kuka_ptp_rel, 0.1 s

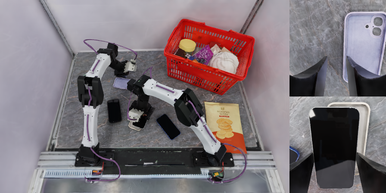R joints 51 135 116 -81 -26 -109, 233 57 54, -44 17 -88, 38 93 -1, 72. L joints -9 140 126 -64 33 92, 513 166 63, 10 -56 -82, -96 17 -23, 31. Camera -155 11 968, 49 3 -87, 1 -100 -3

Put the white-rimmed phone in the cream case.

R: PTP_REL {A1 0.25, A2 0.98, A3 1.17, A4 -0.19, A5 -0.12, A6 0.18}
R: GRIP(60.0)
L: GRIP(30.4)
